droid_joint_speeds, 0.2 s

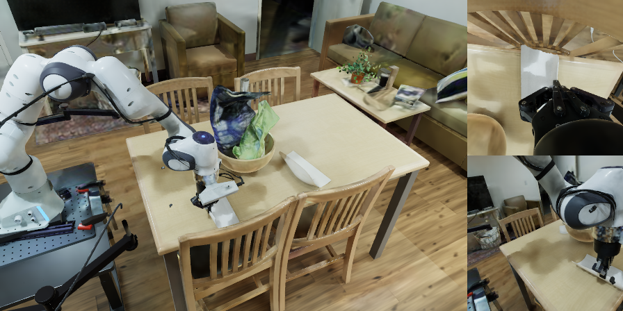R joints -19 36 -5 -113 8 149 -124, 560 -245 55, 1 2 -100, -100 -5 -1, 2. Camera 267 -1071 1010, 34 71 -62, 90 -43 0

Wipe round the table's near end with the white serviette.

[0.17, 0.03, 0.01, 0.05, 0.01, -0.01, 0.15, 1.00]
